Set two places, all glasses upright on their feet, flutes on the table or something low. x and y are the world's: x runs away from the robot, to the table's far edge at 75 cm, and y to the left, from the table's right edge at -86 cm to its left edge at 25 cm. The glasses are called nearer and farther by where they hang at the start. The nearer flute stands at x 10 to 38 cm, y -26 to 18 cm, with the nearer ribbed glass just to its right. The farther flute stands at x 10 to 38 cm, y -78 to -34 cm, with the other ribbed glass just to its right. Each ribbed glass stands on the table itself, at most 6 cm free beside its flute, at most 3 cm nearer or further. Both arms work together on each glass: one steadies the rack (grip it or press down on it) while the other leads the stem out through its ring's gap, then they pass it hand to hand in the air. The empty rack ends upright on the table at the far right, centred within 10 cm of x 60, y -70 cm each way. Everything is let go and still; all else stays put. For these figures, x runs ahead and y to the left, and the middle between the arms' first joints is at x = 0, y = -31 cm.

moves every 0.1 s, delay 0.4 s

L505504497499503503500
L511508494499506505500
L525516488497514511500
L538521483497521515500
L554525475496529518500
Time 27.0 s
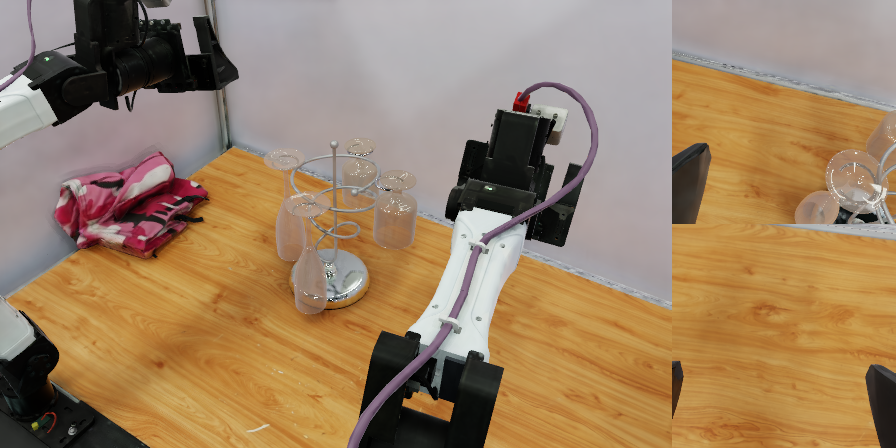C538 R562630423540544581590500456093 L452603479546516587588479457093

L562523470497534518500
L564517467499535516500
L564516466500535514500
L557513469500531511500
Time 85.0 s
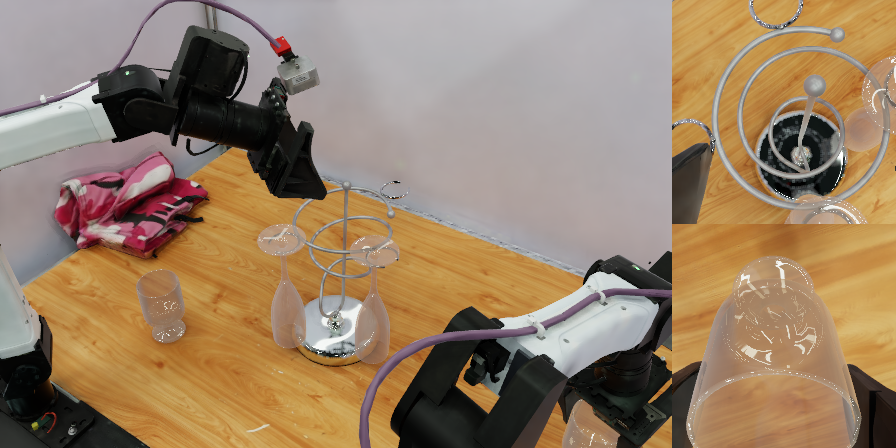C538 R582673364525596512558495419067 L494620433586543528531500405092

R491503494497498504490 L501502500
R494501496498499503490
R495501497
R497500499
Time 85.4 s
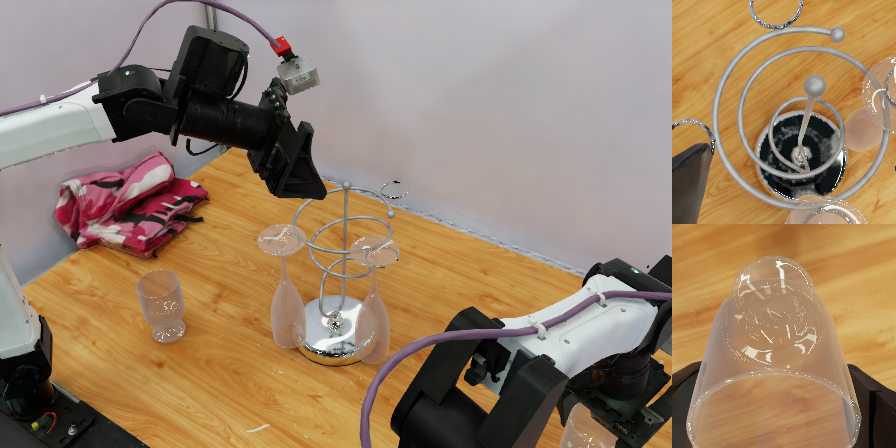C538 R581675363523597510559494419067 L494620433586543528531500405092

hold
hold
hold
hold
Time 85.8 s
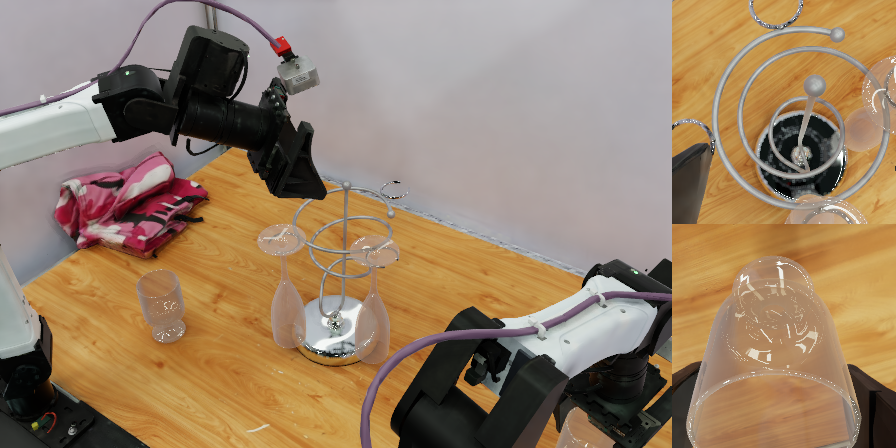C538 R579675362521597508560494420067 L494620433586543528531500405092

hold
R502502503 L506502501500499499491
R503504504502500499490 L511504502501499497491
R504507506 L518512503501499497475
R505511507 L523521505501499497481
R506513508503500500490 L526529507500499498469
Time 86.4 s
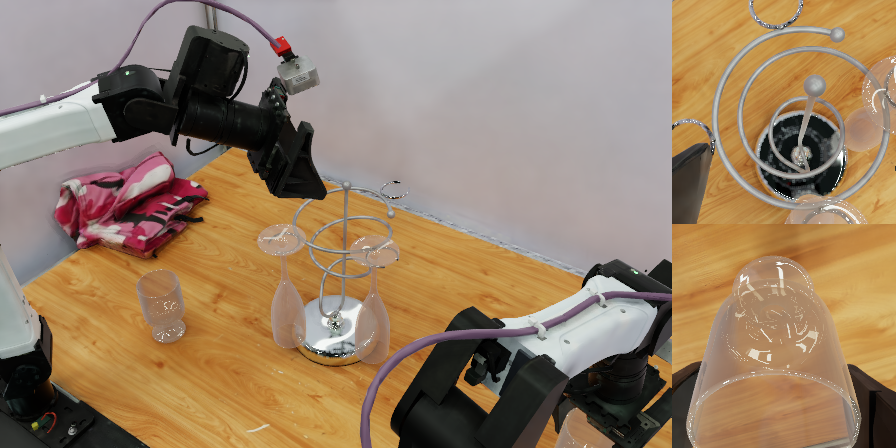C538 R579675362521598508560494420067 L494619433586543528531500405091

R506515509503500500490 L529535508500499499481
R505515508503500500490 L528539508499499500478
R505514507 L525538508499499501490
R504511506502500500490 L519533506499499501493
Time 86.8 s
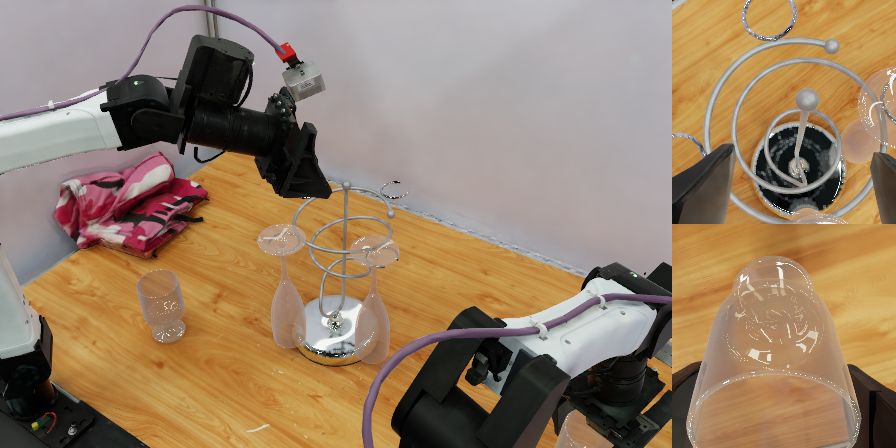C538 R579677362520598508560494420067 L498623433587540528531500405061

R504509506 L515528505499499501500
R504507505 L510520504
R504506504 L507515503499499501500
R504506504 L505511502
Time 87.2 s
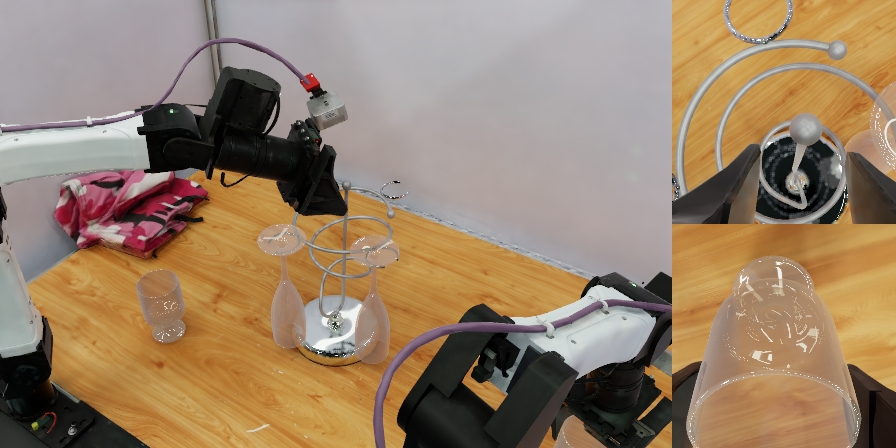C538 R579681363519598509560495420067 L504634435586542528530500405040

R504507504 L504509502
R503508504 L504510502
R502509503 L504511502
R502507502 L504511502
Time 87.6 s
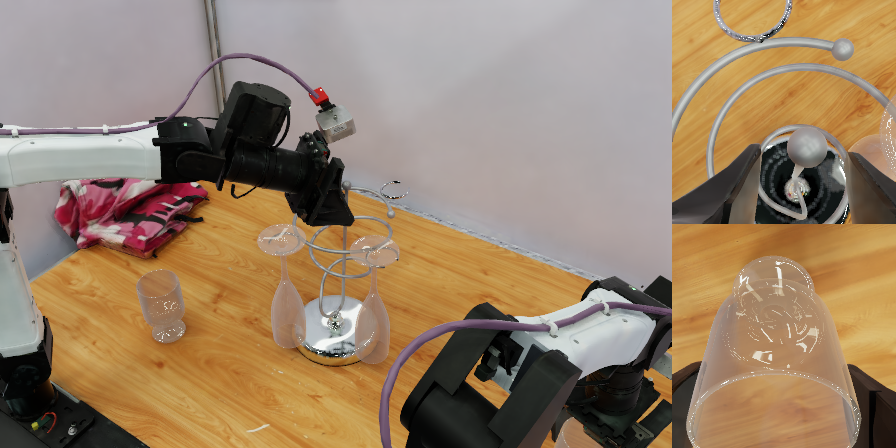C538 R580682363519598509560496420067 L506637435586542528530500405040

R502505502 L503510502
R502503503502500500527 L501506501
R503502503502500500527
R503502503502500500524
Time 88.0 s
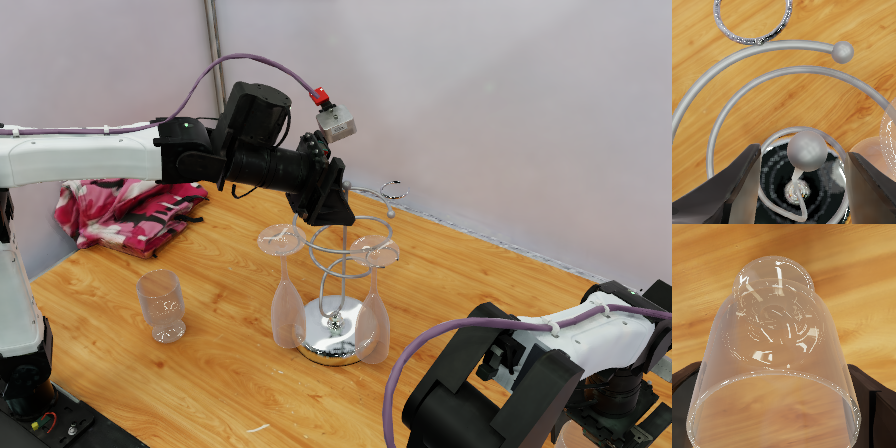C538 R580684363519598509560496420067 L506638435586542528531500405040

R502502503
R502502502
R501502502
R500502501
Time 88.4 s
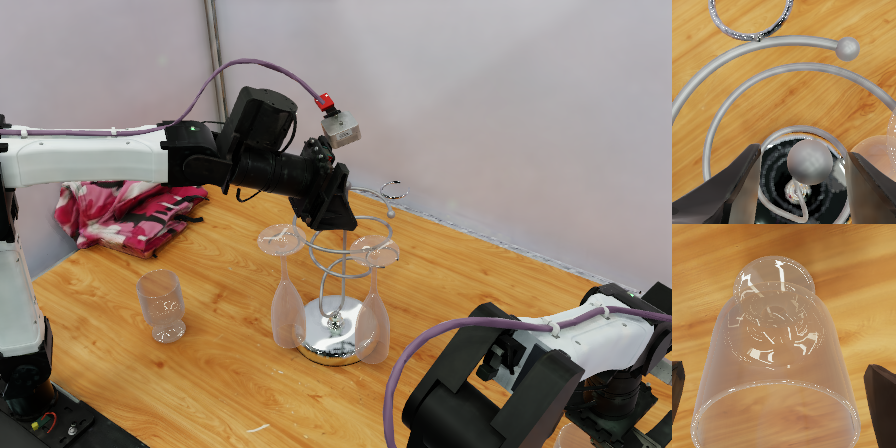C538 R580684363519598509560496420093 L507640436585544528531501405040

R499502499
R498501498
R494494495498500502500 L500499500500500500460
R491488493497500503500 L500499500500500500460
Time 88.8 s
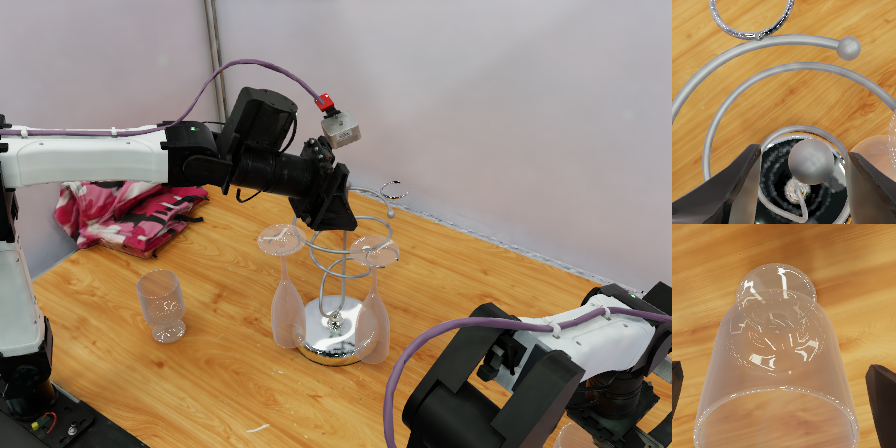C538 R580684364519598511560497420093 L507640436585544528531500405040

R489475492497500503500 L500499500500500500474
R490462493498500503500 L500499500500500500495
R495450504504499498500 L500499499500500500495
R498443512510498493500 L500499499500500500495
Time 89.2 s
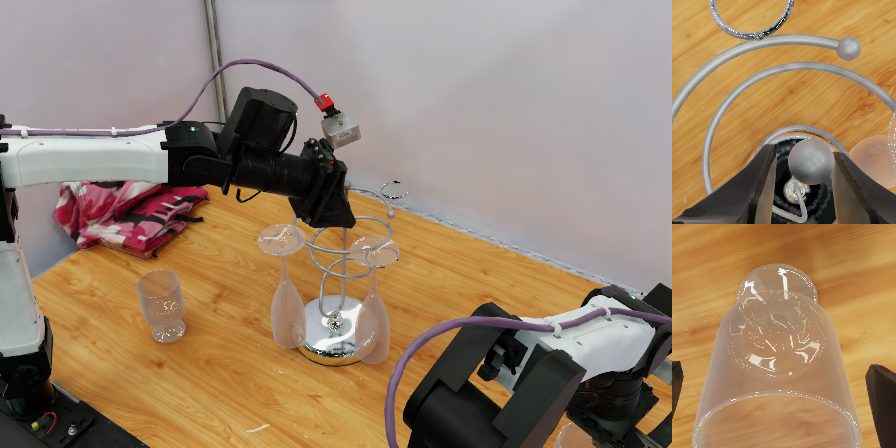C538 R580685363518598510560497420093 L507640436585544529532500405006

R490442524521494488500
R483439535530490483500
R471440543538485482500
R461446549542481482500
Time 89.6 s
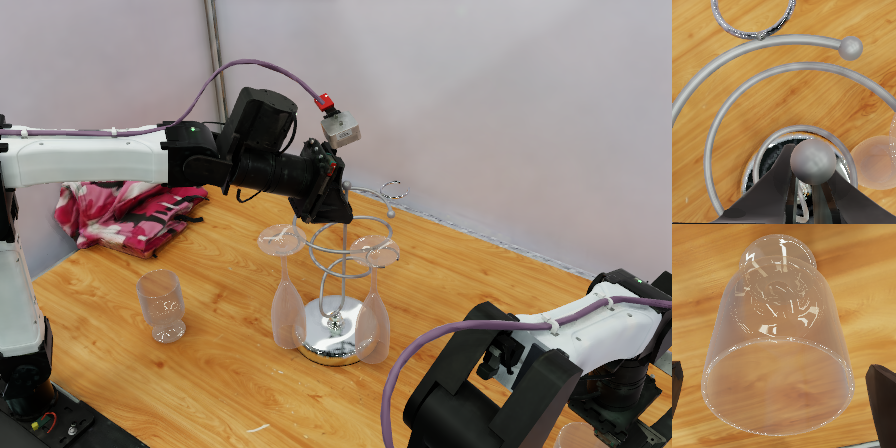C538 R579677364516598510560498420093 L507640436585544529532500405006

R456454550543479485500
R456458551544477486500
R456458550545476487500
R455456548545474486500
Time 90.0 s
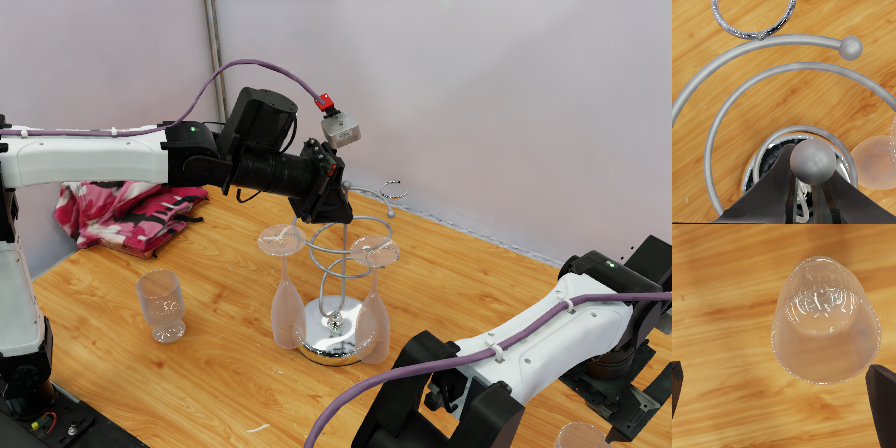C538 R572662371529587540569510428093 L507640436585544529532501405006

R453453545545473485500
R451449542545472483500
R449448536544472481500
R447446532544472480500
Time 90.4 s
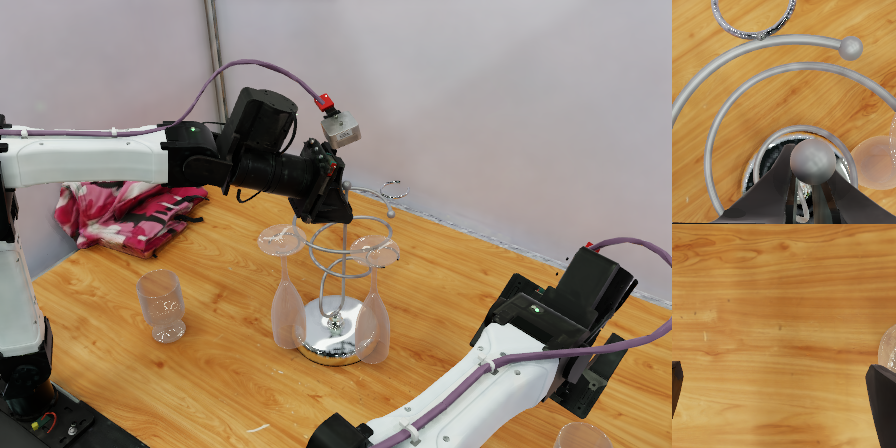C538 R558656381525564573584524451093 L507640436585544529532501405006

R446447526542472480500
R445448521541473480500
R448454514536476483500
R451460509532478486500
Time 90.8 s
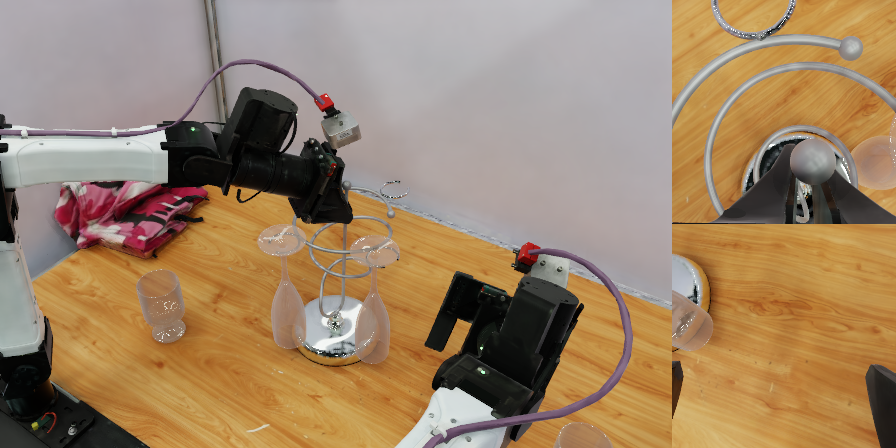C538 R543650390509531595596523483093 L507640436585544529532501405006

R461468504524483490500
R469475502519487493500
R478482501512491496500
R485489500507494499500
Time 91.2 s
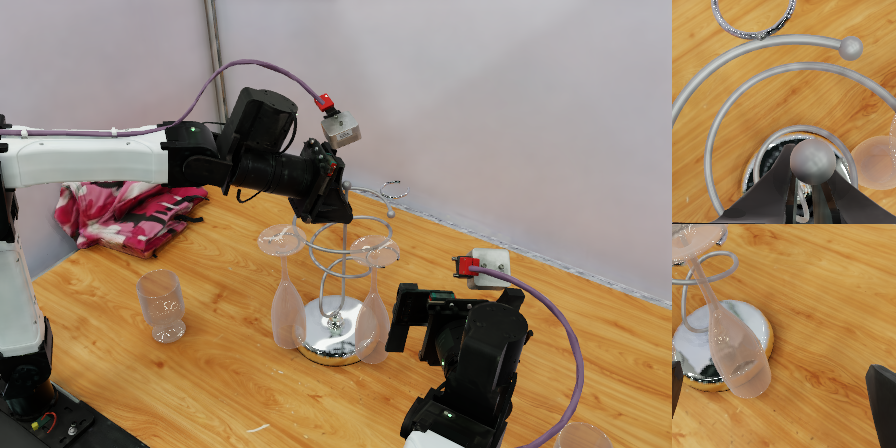C538 R528645396487503599599510513093 L507640436585544529532501405006

R490490500505496500500
R492492500504497501500
R493493500503498501500
R493493500503498501500
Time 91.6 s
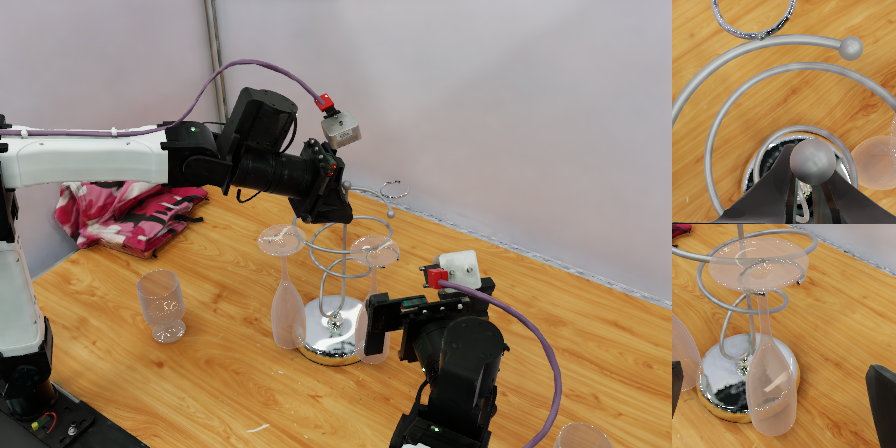C538 R522642396477493597597502524093 L507640436585544529532501405006

R494493500502498501500
R494493500502498501500
R495494499
R497494499
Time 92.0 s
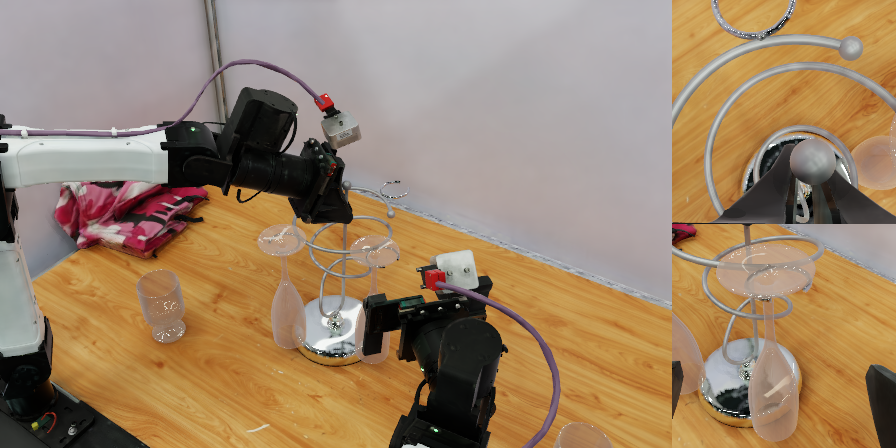C538 R521642397476492597597501524093 L507640436585544529532501405006

R499495499
R499496499
R500497500
R500498500
